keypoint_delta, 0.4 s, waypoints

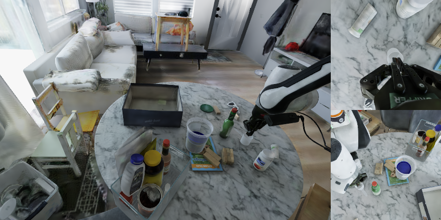R 458 538 552, -1 100 0, -97 0 -26, 10. Camera 607, 5 61 79, 100 -8 0

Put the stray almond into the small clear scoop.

R500518500490500497510500503
